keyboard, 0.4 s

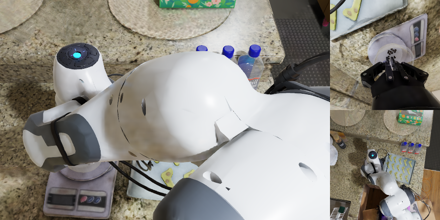R -187 763 449, -15 99 7, -47 -1 -88, 13. Camera 812, 2 80 60, 100 -2 0

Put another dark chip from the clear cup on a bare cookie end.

-
